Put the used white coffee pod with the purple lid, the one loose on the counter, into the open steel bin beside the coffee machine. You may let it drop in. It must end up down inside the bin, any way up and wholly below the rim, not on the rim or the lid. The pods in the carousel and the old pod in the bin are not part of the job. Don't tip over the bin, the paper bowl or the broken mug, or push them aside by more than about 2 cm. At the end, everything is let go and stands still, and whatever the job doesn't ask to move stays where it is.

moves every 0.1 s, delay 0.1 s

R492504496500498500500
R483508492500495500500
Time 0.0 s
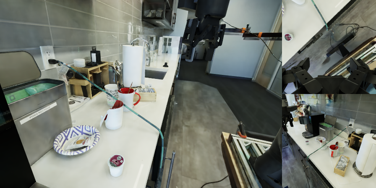C523 R539515351498600499585502552085

R467516483500490500500
R454523476500486499500
R440531469500482499500
R430538463501479499500
R424544460501476499500
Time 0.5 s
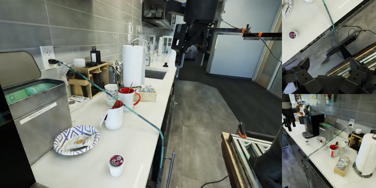C523 R529520346498600499579502561085

R420548458501475499500
R420553458501474499500
R421557458500474499500
R425563460500474499500
R428568461500474499500
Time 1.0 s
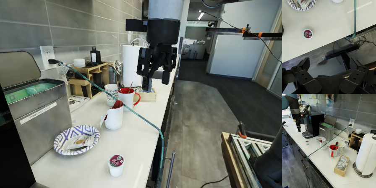C523 R505534335499600500561501579085

R435575465500474499500
R441581468501474499500
R453581474501477499500
R463580479501479500500
R476570486500485499500
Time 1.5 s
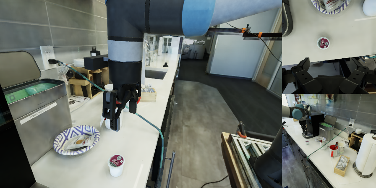C523 R486556325500600500539500592085

R486561490500491499500
R494546494500495499500
R498534496
R501523497
R502515498
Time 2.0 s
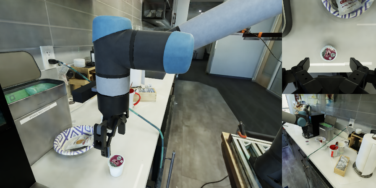C523 R480571323499600500530500596085

R502510499
R503507499
R503505499
R503504499
R502503499
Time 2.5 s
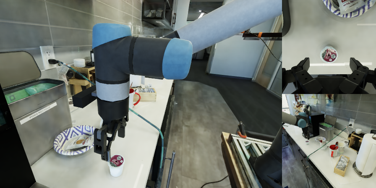C523 R480574322500600500529500596085

R501502500
hold
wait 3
R500505499
R500512498
R500525498
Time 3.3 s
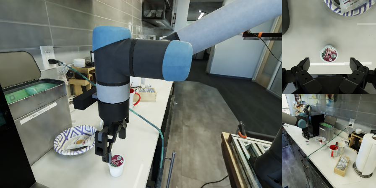C523 R481575322500600500529500596085

R500535498
R500539499
R500540499
R501535499
R501529499
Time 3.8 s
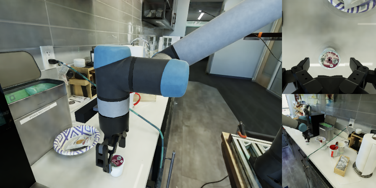C523 R481584322500600500529500596085

R501521499500500500485
R500515500500500500485
R500510500500500500460
R500507500500500500460
R500504500500500500460
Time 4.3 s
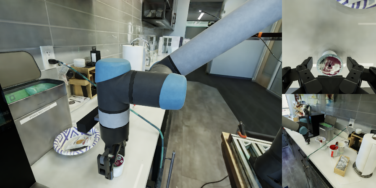C523 R481591322500600500529500596071

R500502500500500500460
R500501500500500500460
R500501500500500500460
R500501500500500500465
R500500500500500500465
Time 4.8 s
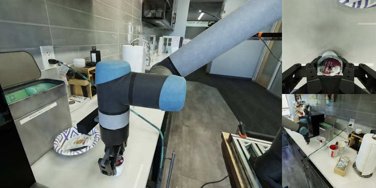C523 R481591322500600500529500596035

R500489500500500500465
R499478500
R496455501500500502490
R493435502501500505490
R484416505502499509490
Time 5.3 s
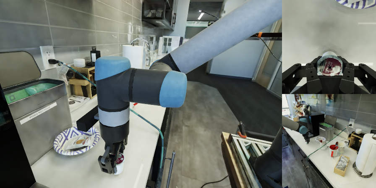C523 R481588322500600500529500596035

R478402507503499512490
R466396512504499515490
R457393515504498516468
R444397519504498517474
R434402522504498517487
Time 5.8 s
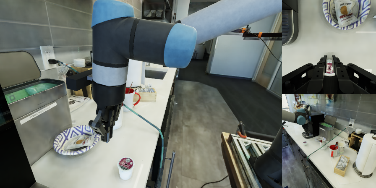C523 R473561324489599503528500596007

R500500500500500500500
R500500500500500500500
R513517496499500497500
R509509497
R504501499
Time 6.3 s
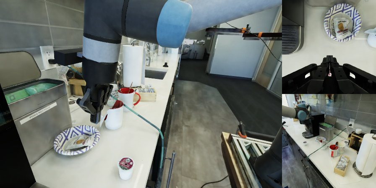C523 R467553326484599504527500596001

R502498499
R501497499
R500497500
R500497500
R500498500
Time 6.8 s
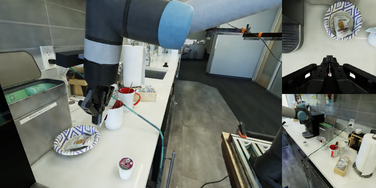C523 R468553326484599504527500596001

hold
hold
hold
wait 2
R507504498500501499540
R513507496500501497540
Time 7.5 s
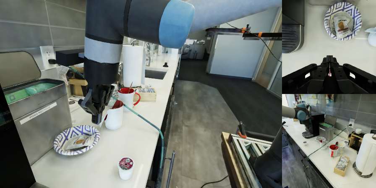C523 R468553326484599504527501596001

R527515492499501495540
R538522489498501493540
R548532486498501491540
R554540483497501489540
R550546484497501489540
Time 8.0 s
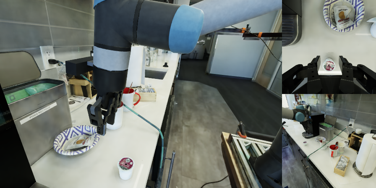C523 R476558324489599503528500596041

R544549486497501489540
R532545489498501492533
R522540492499501494518
R513531495499500496506
R508524497
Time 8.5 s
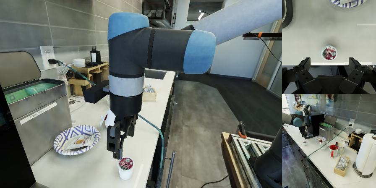C523 R488570320498600500529500596083

R504517498
R502511498
R501507499
R501505499
R501504499
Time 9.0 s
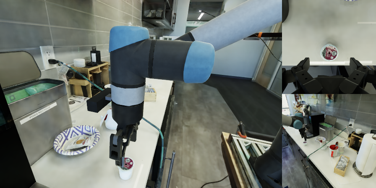C523 R489574319500600500529500596085

R501504499
R500503499
R500502499
hold
hold
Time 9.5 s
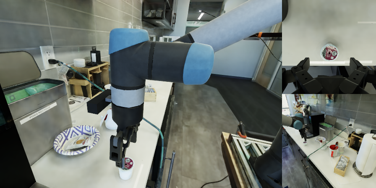C523 R489575319500600500529500596085

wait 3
R498505501
R496512501
R496523501
R497533501501501500500
R498537500
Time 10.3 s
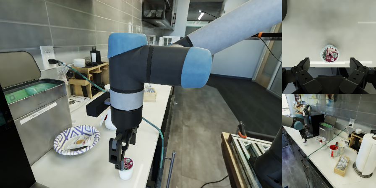C523 R489578319500600500528500596085

R499538500
R500533500
R500528501
R500520501500500500485
R501514501500500500485
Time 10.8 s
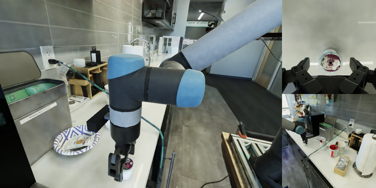C523 R488588319500600500529500596085

R501510501500500500460
R501507501500500500460
R501505501500500500460
R500503501500500500460
R500502501500500500460
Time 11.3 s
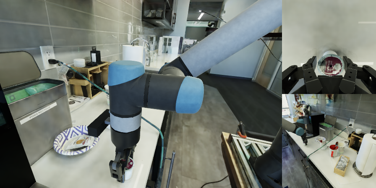C523 R488591319500600500529500596051

R500501501500501500460
R500501501500501500465
R501501501500501500465
R501500501500500500465
R500490501
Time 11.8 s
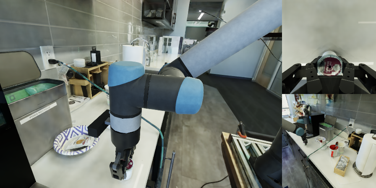C523 R488591319500600500529500596035

R499479500
R496458501500500502490
R493439502501500504490
R485420505502499507490
R478407507503499510490
R467401511503499513490
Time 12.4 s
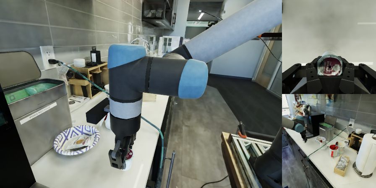C523 R487580320498600501529500596035

R459399514504499514490
R447403517504499515490
R438407520504498516490
R428416524504498516490
R420425526504498516490
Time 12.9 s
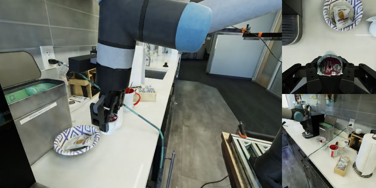C523 R474552324485599504528500596035

R412437529504498515490
R407448530504499515490
R401460531505499515490
R398469531505499515490
R396480532505499516490
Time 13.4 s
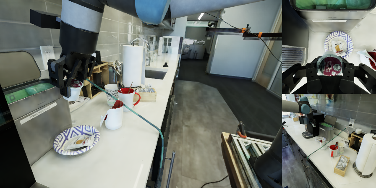C523 R448535333469595508527501596035

R394489532504498516490
R402497529504498515490
R409504527504498513490
R425508521503499510490
R439510517502499506490
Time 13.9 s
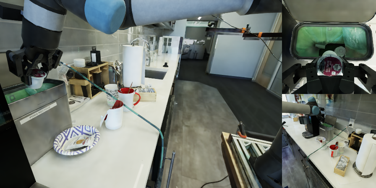C523 R418533342455589512525500597035

R457508512501500504490
R470506508
R481503505
R489501502
R493499501
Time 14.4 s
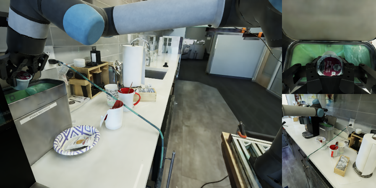C523 R406536346452587512525500597035

R496498500
R497497500
R498497500
R499497500
R499498500
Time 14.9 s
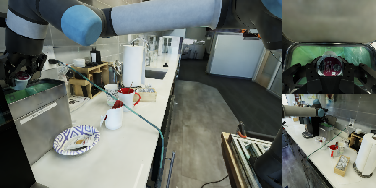C523 R405536346452587513525500597035

hold
hold
hold
hold
hold
R501500499500500499540
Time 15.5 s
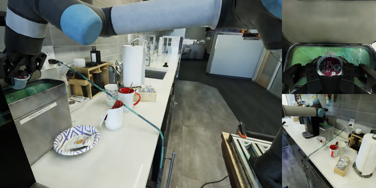C523 R404535347451586513525500597035

R502499499500500499540
R502499499500500500540
R502498499500500500540
R502496499500500500540
R503494499500500500528
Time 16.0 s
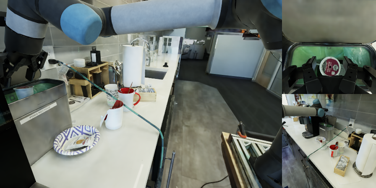C523 R405535346452587513525500597065

R508487498500500500512
R514480496500500500510
R524473493
R533468490
R538470489
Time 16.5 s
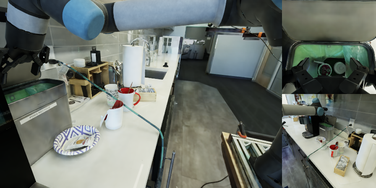C523 R407532346452587512525500597085

R540472488
R534478490
R527484492
R519489495
R512492497
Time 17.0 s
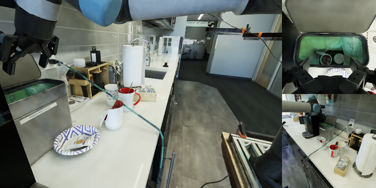C523 R417525343452587512525500597085

R507495498
R504496498
R503496499
R502497499
R502497499
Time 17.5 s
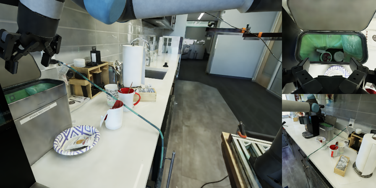C523 R419525342452587512525500597085

R501497499
R501498500
hold
hold
hold
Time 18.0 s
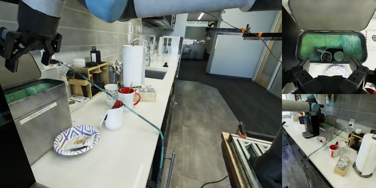C523 R419524342452587512525500597085

hold
hold
hold
hold
hold
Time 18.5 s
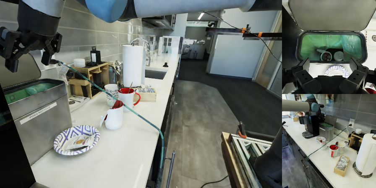C523 R420524342452587512525500597085

hold
hold
hold
hold
hold
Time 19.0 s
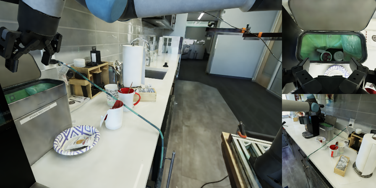C523 R420524342452587513525500597085

done
